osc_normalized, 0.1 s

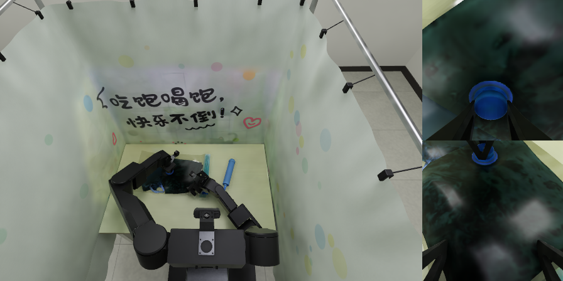R 439 110 37, 43 62 -65, 84 -54 3, 100. L 522 270 32, 0 0 -100, -62 -78 0, 35. Camera -154 -36 1358, 56 2 -83, 1 -100 -2

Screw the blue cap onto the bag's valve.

[-0.001, 0.000, 0.002, 0.000, 0.000, 0.000, -0.99, 0.001, 0.001, 0.003, -0.007, 0.001, -0.115, 1.00]
